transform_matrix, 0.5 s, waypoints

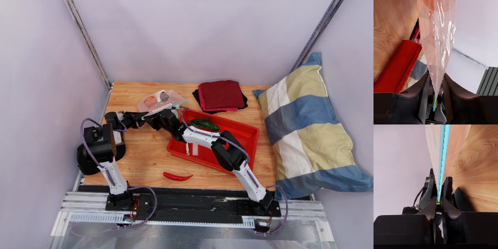R 399 252 137, 64 68 -34, -28 -21 -94, 6. L 430 263 123, 76 -62 -21, 42 22 88, 22. Camera -166 32 995, 53 1 -85, 3 -100 1
right matrix: 0.713 -0.279 0.644 0.399 -0.699 -0.210 0.683 0.252 -0.055 -0.937 -0.345 0.137; gripper: 0.006
left matrix: 0.498 0.421 0.758 0.430 0.754 0.222 -0.618 0.263 -0.429 0.879 -0.207 0.123; gripper: 0.022

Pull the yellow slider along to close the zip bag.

right matrix: 0.727 -0.260 0.636 0.396 -0.684 -0.189 0.705 0.256 -0.063 -0.947 -0.315 0.146; gripper: 0.000
left matrix: 0.501 0.424 0.755 0.428 0.751 0.221 -0.623 0.262 -0.431 0.878 -0.207 0.122; gripper: 0.000
